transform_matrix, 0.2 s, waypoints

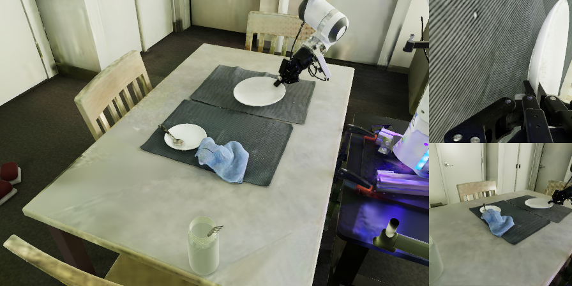R 489 -254 53, 49 64 -59, 37 45 81, 6. Camera 264 914 703, 30 -71 -63, -92 -39 0
matrix: -0.786 0.373 0.493 0.489 0.618 0.453 0.643 -0.254 0.017 0.810 -0.586 0.053; gripper: 0.006

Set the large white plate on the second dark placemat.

matrix: -0.715 0.371 0.593 0.437 0.699 0.374 0.609 -0.302 0.005 0.850 -0.527 0.065; gripper: 0.000
